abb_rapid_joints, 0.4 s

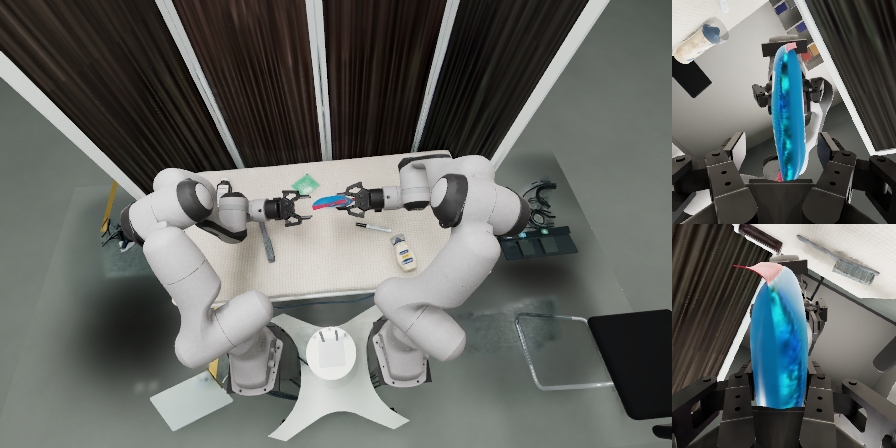R joints -46 30 37 -133 70 101 -46, 457 -70 194, -1 100 -1, -89 -2 -45, 34. L joints 31 41 -23 -124 -72 87 -33, 454 50 174, -10 -98 20, 85 2 53, 62. Camera -180 -47 1235, 47 0 -89, -5 -100 -2
T_ROB_R: MoveAbsJ [-45.7,30.2,36.9,-133.0,70.2,101.2,-45.7], vmax, fine, tool0;
T_ROB_R: g_MoveTo 34.2;
T_ROB_L: MoveAbsJ [30.7,40.9,-22.5,-124.4,-71.6,87.1,-32.9], vmax, fine, tool0;
T_ROB_L: g_MoveTo 61.6;

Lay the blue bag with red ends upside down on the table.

T_ROB_R: MoveAbsJ [-45.9,30.3,37.2,-133.6,69.4,100.3,-49.4], vmax, fine, tool0;
T_ROB_L: MoveAbsJ [30.6,41.4,-23.3,-125.6,-74.1,87.3,-33.1], vmax, fine, tool0;
